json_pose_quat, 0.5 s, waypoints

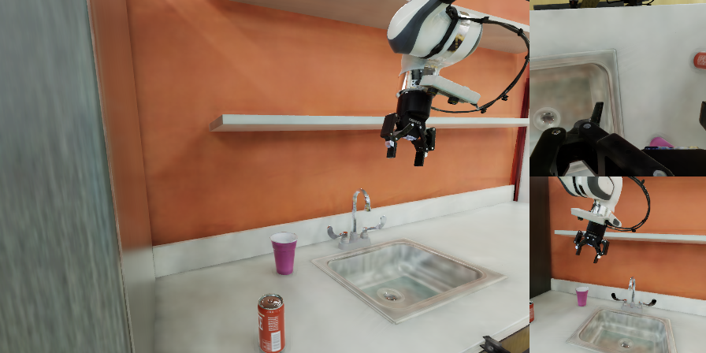R 395 -87 374, -11 28 -95, 8 96 28, 87. Camera -47 463 438, 92 -38 -14, -39 -92 -3
{"arm": {"position": [0.395, -0.087, 0.374], "rotation": [0.058, -0.032, -0.988, -0.141], "gripper": 0.087}}

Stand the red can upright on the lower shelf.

{"arm": {"position": [0.388, 0.077, 0.270], "rotation": [-0.071, 0.123, -0.984, -0.109]}}
